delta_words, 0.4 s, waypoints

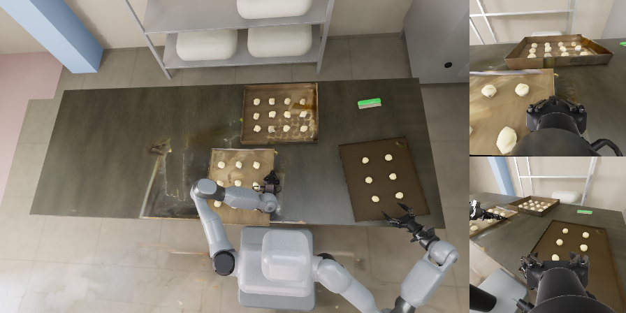R 555 1570 266, -38 59 72, 89 1 46, 89. L -15 1716 529, 9 58 81, 99 0 -11, 3. Camera 1725, -13 93 34, 99 14 0

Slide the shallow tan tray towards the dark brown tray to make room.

L right 17 down 2 near 4 cw 1 close 3
